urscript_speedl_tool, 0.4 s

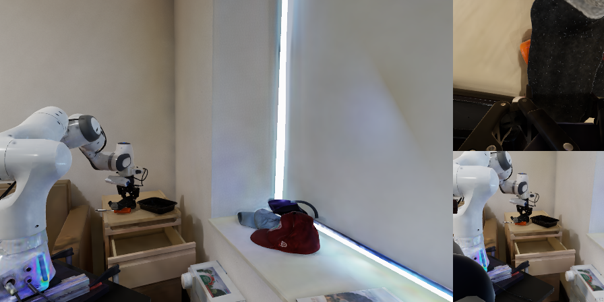R -545 483 1522, 0 98 18, -93 -7 37, 61. Camera 525, 0 12 99, 100 -2 0

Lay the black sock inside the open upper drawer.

speedl(in_tool([0.032, -0.047, -0.169, 0.00, 0.00, 0.00]), a=5)
rq_move(192)
